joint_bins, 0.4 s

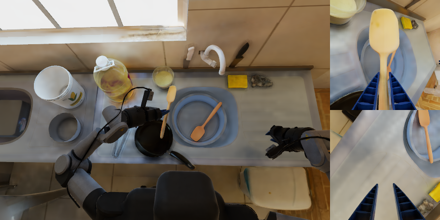R joints -92 -120 92 -107 64 -67 -40, 308 -437 110, 18 17 -97, 70 67 24, 30. L joints -42 59 -28 -114 -97 -53 -129, 431 50 108, 37 -70 -61, -29 -71 64, 18. Camera 150 -15 1054, 29 7 -95, 2 -100 -7

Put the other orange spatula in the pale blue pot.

128 128 128 128 128 128 128 76 53 96 57 154 124 149 111 0
